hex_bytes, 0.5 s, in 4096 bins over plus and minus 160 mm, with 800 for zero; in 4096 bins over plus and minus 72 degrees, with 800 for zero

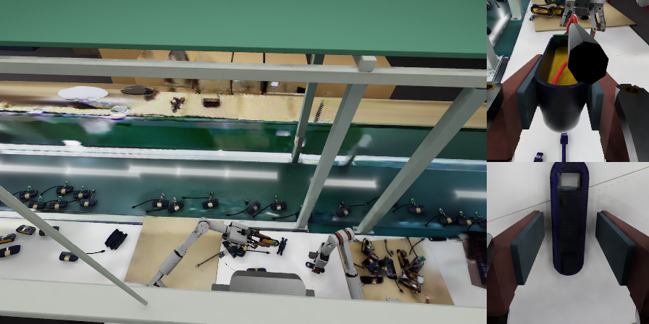R 353 1272 415, -1 100 1, 36 -1 93, 40. L 113 1151 487, 93 34 -14, -15 1 -99, 28. Camera 1289, 0 76 65, 100 0 0

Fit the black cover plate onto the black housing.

8077FB7FD7F87F97FFFFF800800800800800800FFF
